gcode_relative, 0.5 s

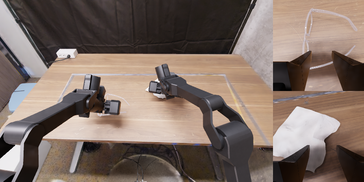R 574 -119 53, 65 -18 -74, -25 -97 3, 45. L 432 207 80, 54 -5 -84, -9 -100 0, 34. Camera 48 28 607, 68 3 -73, 3 -100 -2

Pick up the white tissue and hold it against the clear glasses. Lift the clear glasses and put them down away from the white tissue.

T1 G91 G1 X7.7 Y-0.2 Z-30.6 A0.4 B0.3 C-0.6 S45.8
T2 G91 G1 X13.9 Y25.2 Z-31.6 A0.0 B-0.1 C-0.4 S33.8
